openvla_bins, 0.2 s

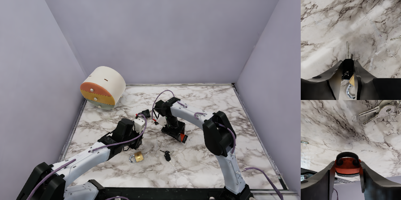R 165 204 837, 20 70 69, 50 -68 54, 43. L -63 219 808, 48 3 88, 81 37 -46, 21. Camera 824, -3 -66 -75

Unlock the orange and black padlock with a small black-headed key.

129 122 127 130 146 151 0 134 121 123 129 131 131 0
